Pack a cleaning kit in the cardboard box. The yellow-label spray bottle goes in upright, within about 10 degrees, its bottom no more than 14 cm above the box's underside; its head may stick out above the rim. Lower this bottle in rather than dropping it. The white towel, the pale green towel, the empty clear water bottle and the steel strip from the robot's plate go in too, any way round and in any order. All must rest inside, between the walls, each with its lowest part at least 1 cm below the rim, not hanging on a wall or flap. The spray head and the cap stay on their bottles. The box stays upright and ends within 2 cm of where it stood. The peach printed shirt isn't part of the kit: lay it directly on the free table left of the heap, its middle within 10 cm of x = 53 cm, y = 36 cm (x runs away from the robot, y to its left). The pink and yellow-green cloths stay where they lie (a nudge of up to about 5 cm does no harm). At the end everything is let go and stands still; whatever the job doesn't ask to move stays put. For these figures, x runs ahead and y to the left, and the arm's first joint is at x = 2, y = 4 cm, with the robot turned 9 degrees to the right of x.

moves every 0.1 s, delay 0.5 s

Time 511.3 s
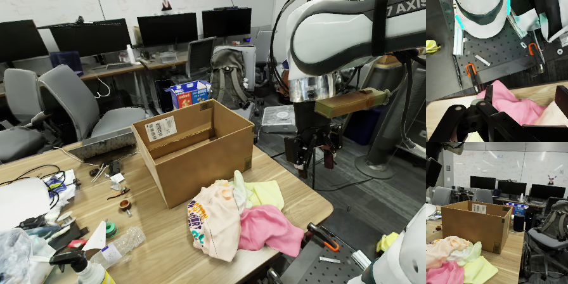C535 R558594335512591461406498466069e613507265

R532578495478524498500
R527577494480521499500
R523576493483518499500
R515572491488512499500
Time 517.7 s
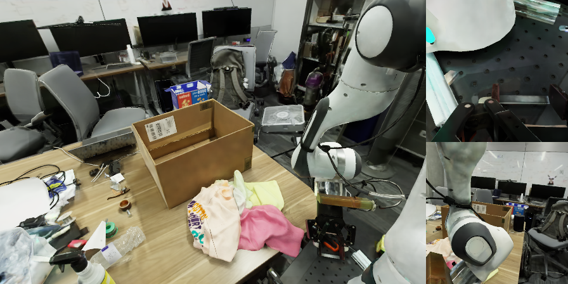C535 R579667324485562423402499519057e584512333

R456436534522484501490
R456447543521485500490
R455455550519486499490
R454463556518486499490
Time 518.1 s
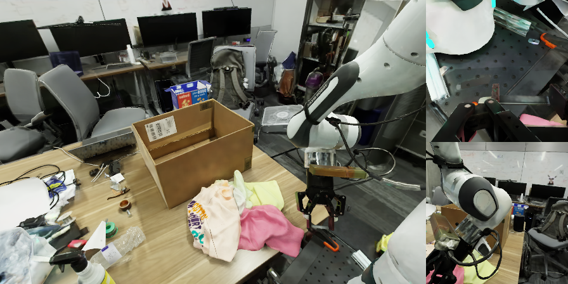C535 R568644335489572431401493509057e592502310

R452469561518487499490
R451473565519487498490
R450476567519487498490
R449477569518487498490
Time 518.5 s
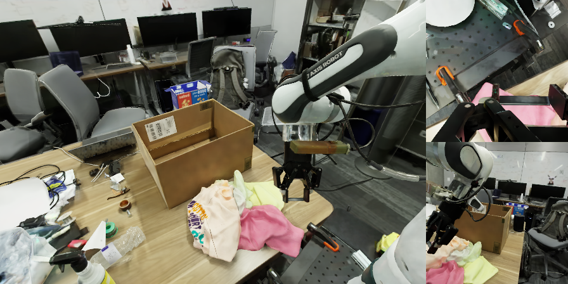C535 R551627346495586448401488490057e598500293

R448477570518488498490
R448478573517489499490
R448478574516489499490
R450481577515490499490
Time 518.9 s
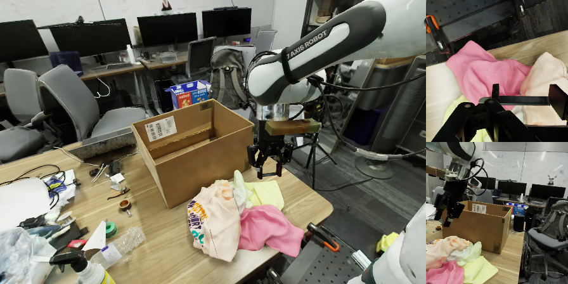C535 R534617362497594465404488474057e594500295

R451483580513491498490
R452487583511492498490
R453490585509494498490
R455493587507495497490
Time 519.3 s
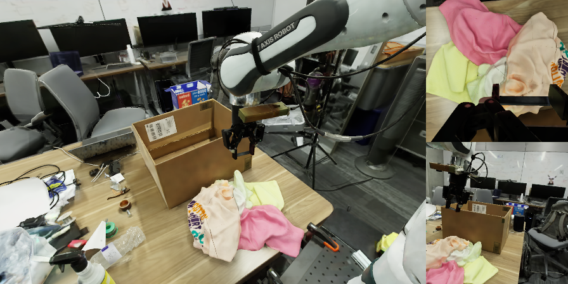C535 R516610380499598482409491460057e586501303

R457495587505497497490
R467497576502498496490
R476497566501499495490
R491497547500500495490
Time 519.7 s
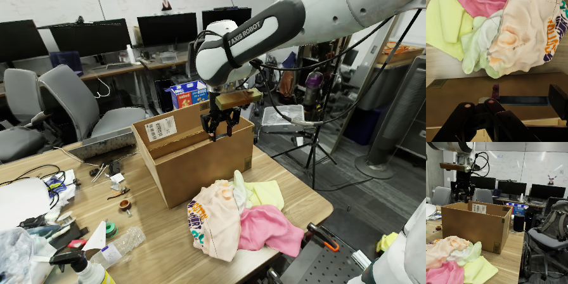C535 R500604400497600495413495451057e576505315

R502495533500500495490
R511493522501500496490
R516491515501500496490
R518491512501500496490
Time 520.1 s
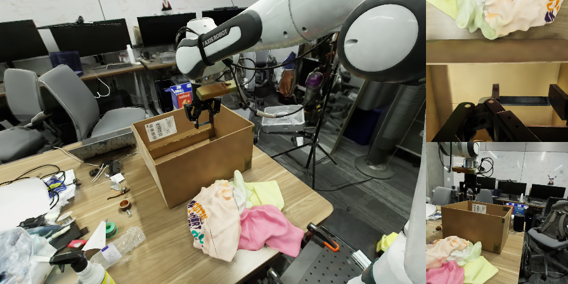C535 R484604420496600500414496448056e564515329

R519491510501501495490
R517493509500501496490
R511497505
R505500502
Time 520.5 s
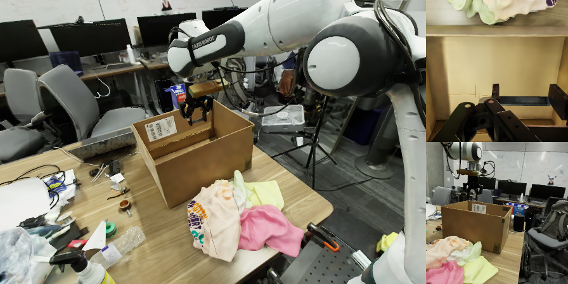C535 R479605427496600499415496448056e558522336

hold
R498502499
R498501499
R498500499
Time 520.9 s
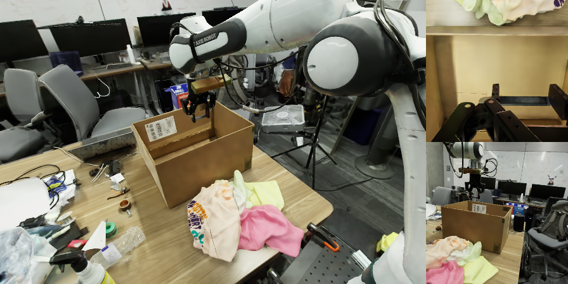C535 R483603429499600500415499448056e559522337

R498499499
R498499499
hold
hold
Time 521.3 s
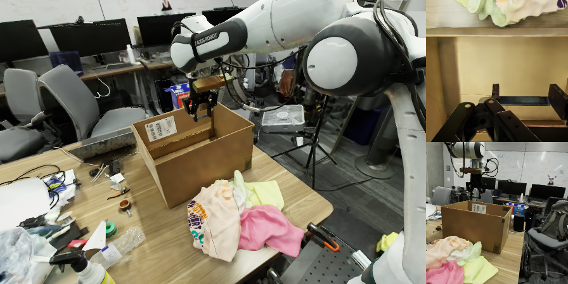C535 R484603430500600499414500448056e559522337

hold
hold
hold
R495503510
R490506521501500501490
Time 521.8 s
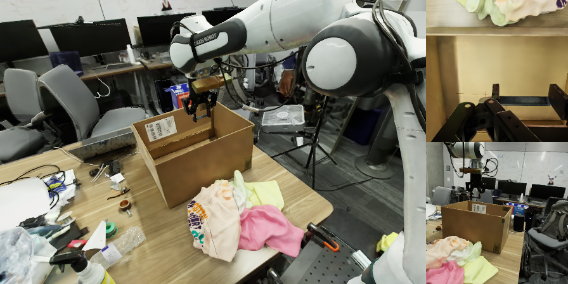C535 R483603430500600500415500448056e559523337

R481519538
R475531552
R477554548500499500490
R481572541
R488584527499499499490
R492586519499499499490
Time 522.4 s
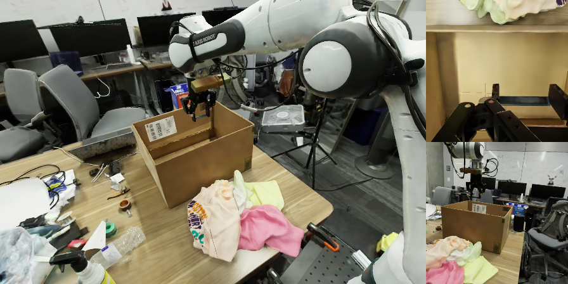C535 R482603432500600500414500448056e557525339

R494584515499499500490
R495581513
R496581512500499501490
R497581511
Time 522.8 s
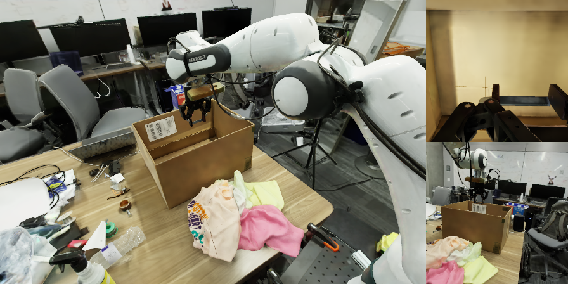C535 R477618442501600499415501448056e551540348

R498575509500500501490
R500569508
R501557506501500502490
R501547505
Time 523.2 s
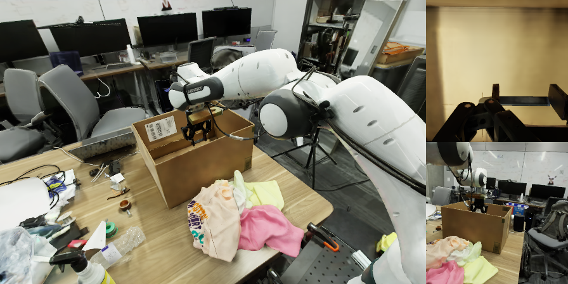C535 R476645443505600495415501447056e546554353

R501532505501500502490
R501521506
R500512507501500503490
R500508508502500503490
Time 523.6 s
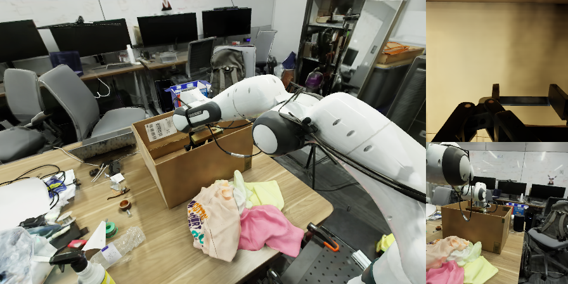C535 R477668442506600493415502447056e544567356

R500506508502501503490
R500505508501501503490
R500505507501501503514
R499504507501501503512
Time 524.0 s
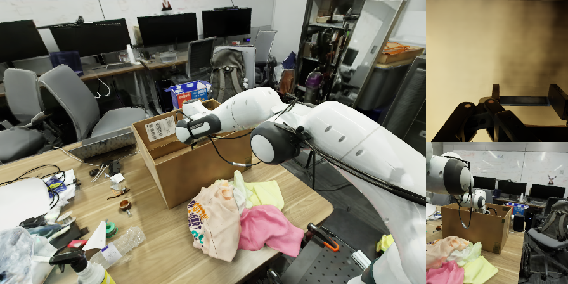C535 R477679440507599492415502447056e544573356

R499503507501500503512
R498502507501500503505
R499501507501500503500
R499501506501501503500
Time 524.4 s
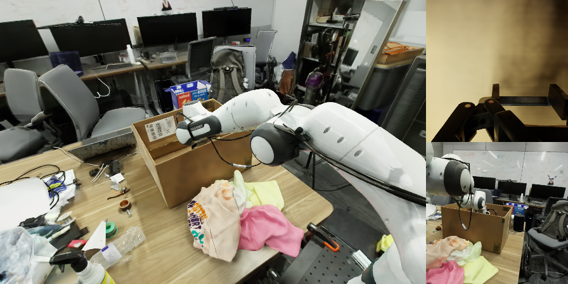C535 R478680441507599492415502447056e544574357

R499502505501501503500
R499502503
R498502500
R498501497
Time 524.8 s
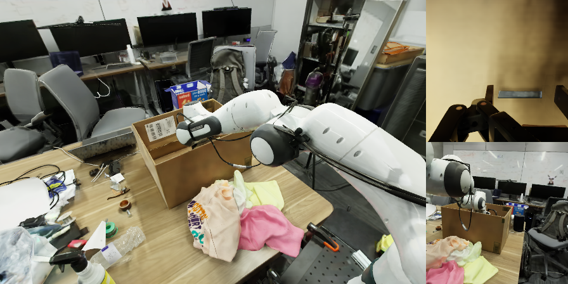C535 R478681441507599492415501447068e544575357

R497500496
R498499496
R500499497
R501499498
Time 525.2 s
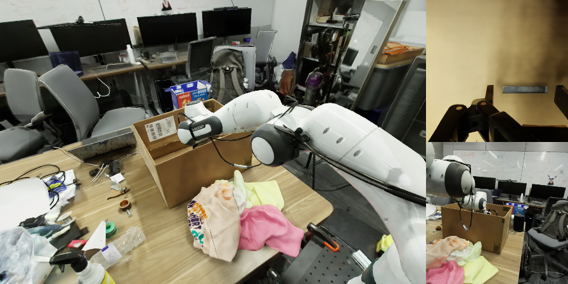C535 R478681443505600494415501447068e544575357

R502499499
R502498499
R501498499
R501498499
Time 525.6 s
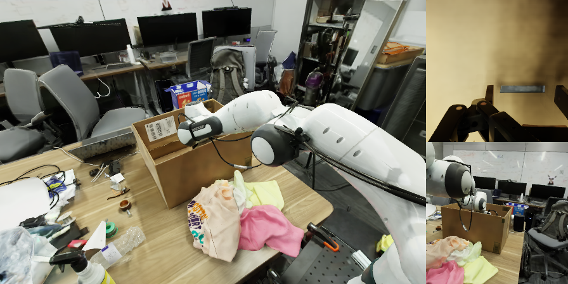C535 R477681443504600493415500447068e544575357

R501497499
R501497499
R500498499
hold
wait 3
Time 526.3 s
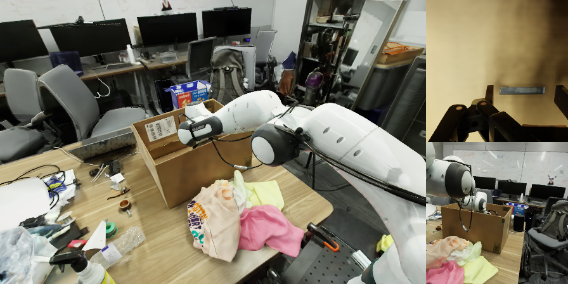C535 R477682443504600493415500448068e544575357

hold
hold
R500487500
R500474500
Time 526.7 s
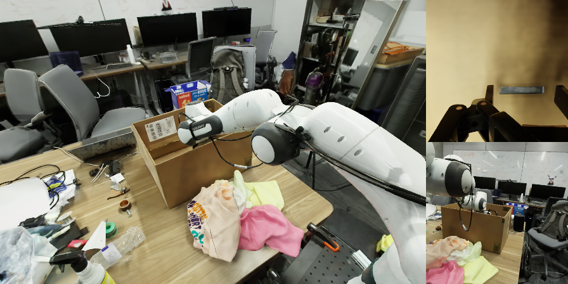C535 R477681442504600493415500448068e545573357

R500449500501500500500
R501430499
R503415496501500499500
R505408492
R507407490499500498500
R508409489
R508411490499500498500
R507414491500500499500
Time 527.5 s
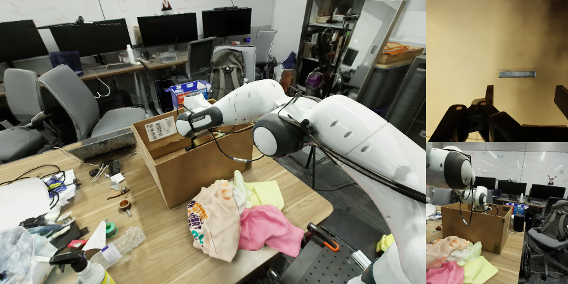C535 R476665445502600496415499447068e546565356

R502417486500499499500
R498419481500497500500
R486440460501491501500
R476460442502486503500
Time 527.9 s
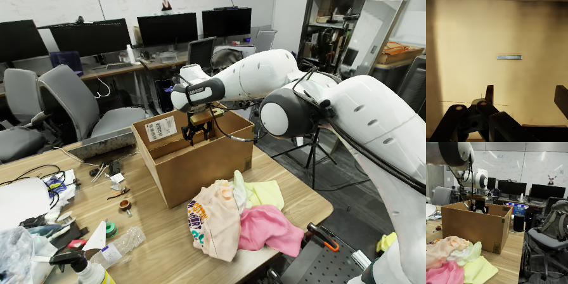C535 R476640445501600497415499447068e548551353

R469483425502482503500
R467496418503480504500
R469503416503479505500
R473504418504479505500
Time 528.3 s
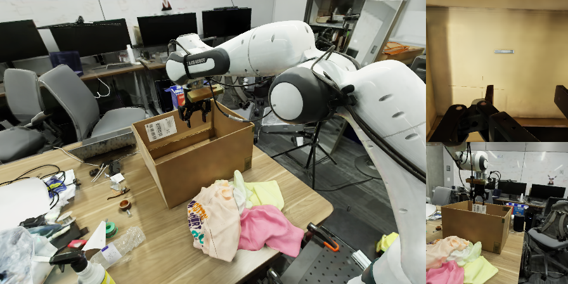C535 R475614441499600498416499445068e551540348

R475502420504479506500
R474500421504479506500
R472499422505479507500
R470498423505479507500
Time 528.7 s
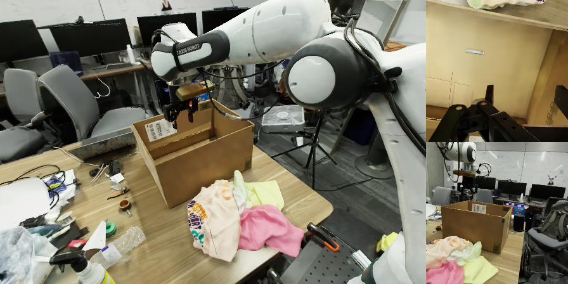C535 R463607421494600499427495431068e553528338

R468498424505479507500
R466498425504479507500
R464497427504479508500
R463497428504479508500
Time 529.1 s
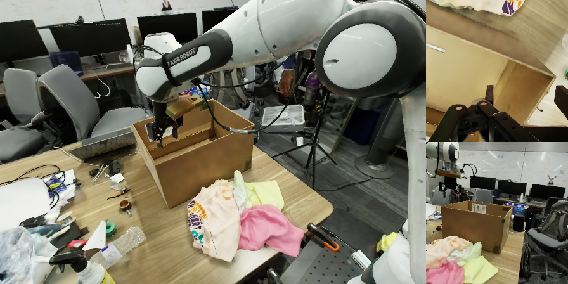C535 R452608396488599500445493417068e555518327

R462496428504479508500
R461496428504479508500
R459496428504479509500
R458496429504479509500
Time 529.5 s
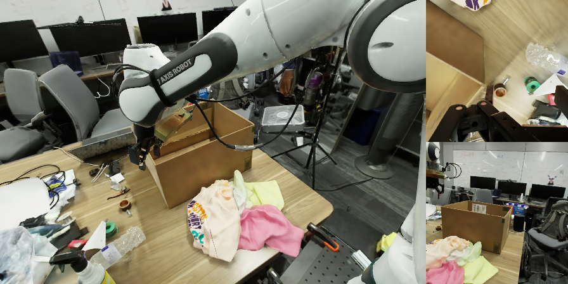C535 R442609371482598500465494407068e557513319

R457496431504480508500
R456496433504480508500
R459497445503483507500
R462499458503485506500
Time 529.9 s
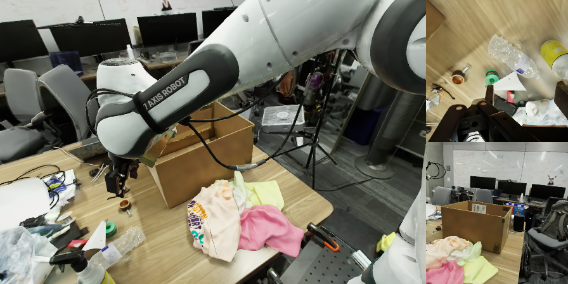C535 R431610347475597498487495401068e556512314

R470499480503491505500
R475498496502495504500
R479497506502498503500
R481496509
